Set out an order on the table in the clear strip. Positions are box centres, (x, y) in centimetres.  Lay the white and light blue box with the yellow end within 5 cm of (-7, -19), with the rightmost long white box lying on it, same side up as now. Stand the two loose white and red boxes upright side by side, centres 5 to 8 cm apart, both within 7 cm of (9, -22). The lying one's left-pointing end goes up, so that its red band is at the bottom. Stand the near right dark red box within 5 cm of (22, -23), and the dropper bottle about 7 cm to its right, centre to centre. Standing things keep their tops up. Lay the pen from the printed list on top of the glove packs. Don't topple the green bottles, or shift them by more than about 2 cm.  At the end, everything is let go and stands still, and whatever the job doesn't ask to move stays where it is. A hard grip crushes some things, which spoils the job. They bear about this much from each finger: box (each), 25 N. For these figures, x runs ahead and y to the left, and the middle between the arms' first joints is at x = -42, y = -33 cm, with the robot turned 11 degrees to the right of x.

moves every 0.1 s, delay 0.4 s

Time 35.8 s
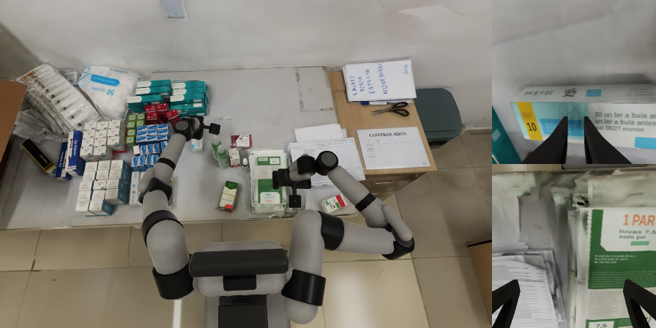C566 R543757339500600500400500499089e604700279 L449780409503598519487519403023e433705314

L500500500500500500500
hold
hold
hold
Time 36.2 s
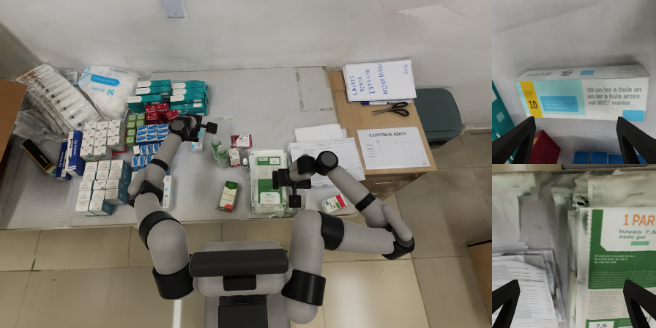C566 R543757339500600500400500499089e604700279 L447776408502598520487520403070e428703311

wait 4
L496497502500502501500
L493493504500505502500
L488487506500511504500
L484482510500515506500
L483481511501516508500
L486484509502516508500
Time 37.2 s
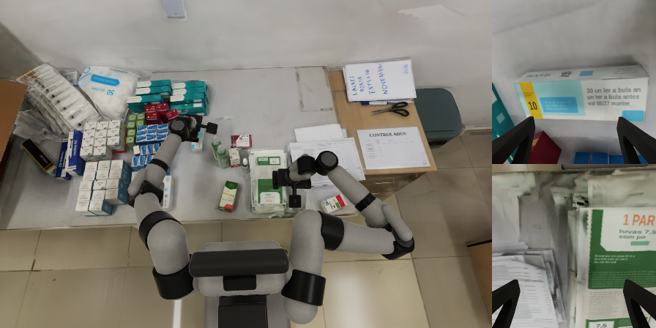C566 R543757339500600500400500499089e604700279 L447776408502598519485520403070e428703311

L496489506502518506500
L497491506502517506500
L497493505503516506500
L501494505504517506500
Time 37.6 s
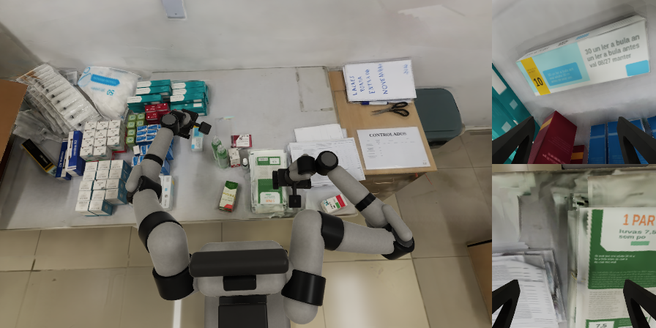C566 R543757339500600500400500499089e604700279 L439770410496598519460516410070e428697313

L502498502504517506500
L503501500504517506500
L504504499504518506500
L503504499504518506500
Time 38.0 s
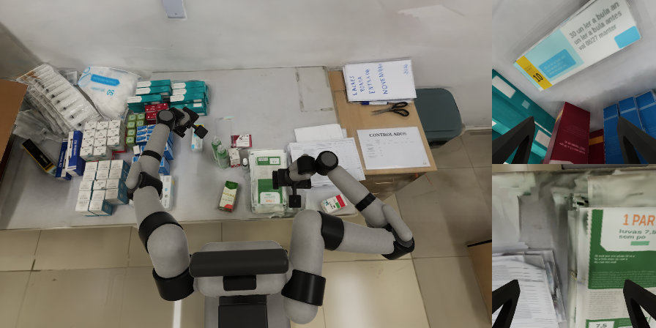C566 R543757339500600500400500499089e604700279 L438768411492597523437513423070e429695315

L505505497505517506500
L508506497505517506500
L507508496505517505500
L505512494505517505500
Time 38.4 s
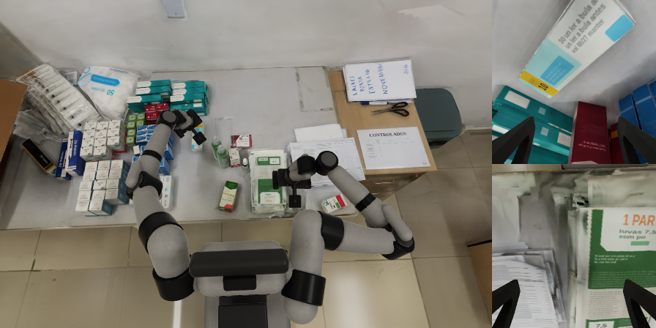C566 R543757339500600500400500499089e604700279 L439771411489595530419509442070e429694314

L506512493505518504500
L506512494505517504500
L506511495506517504500
L507512495506517503500
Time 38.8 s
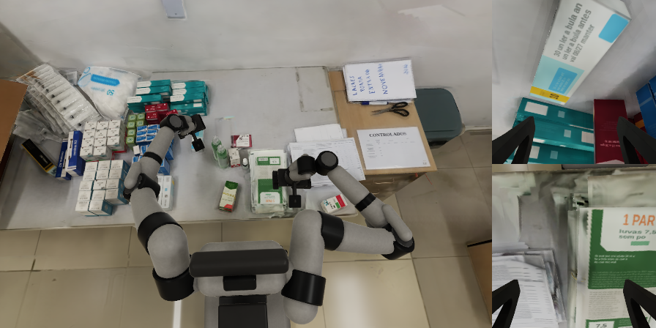C566 R543757339500600500400500499089e604700279 L443772410489591539408506461070e427695313

L506519498505514502500
L504524501504512501500
L503527502502506500500
L506526502
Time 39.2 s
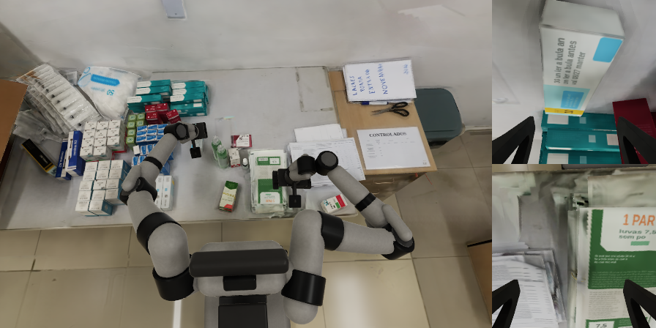C566 R543757339500600500400500499089e604700279 L446777408494587549401501486070e425697311

L507515502
L506503503500501498495
L502498503501500499495
L501497502501500499494
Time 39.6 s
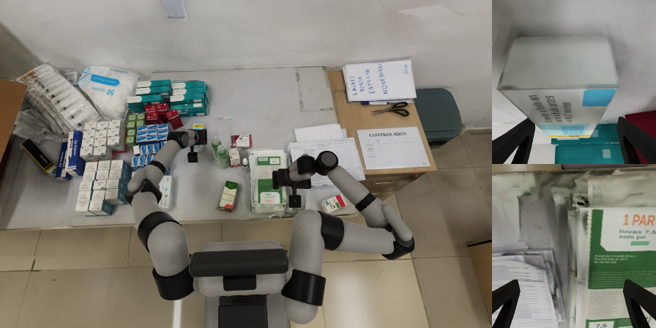C566 R543757339500600500400500499089e604700279 L445786409498585553400498499070e428700311

L500498501500500500494
L501498501500500500494
L500498502500500500494
L500499501500500500494
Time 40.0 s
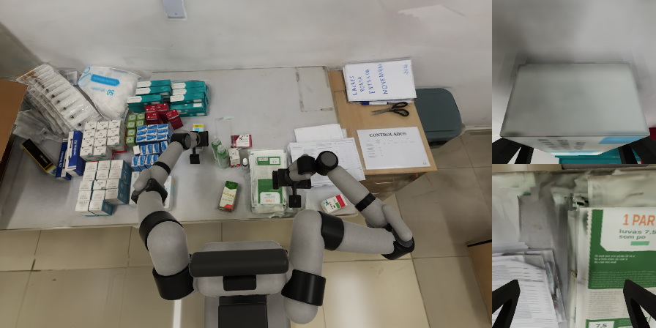C566 R543757339500600500400500499089e604700279 L447789409499585553400499500065e431702312

L499500500500500500494
L500500500500500500494
L500500500500500500494
L500500500500500500494
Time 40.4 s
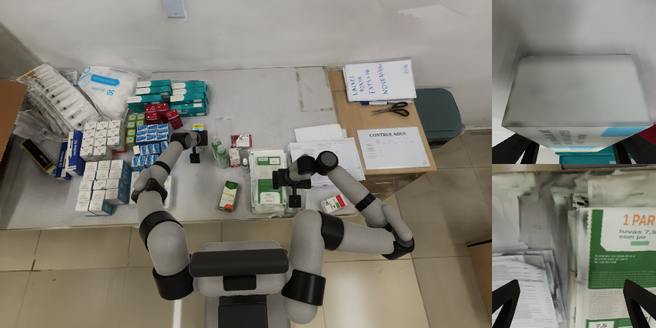C566 R543757339500600500400500499089e604700279 L447788410499585553400499500055e431702312

L500500500500500500494
L500500500500500500494
L500500500500500500494
L500500500500500500494
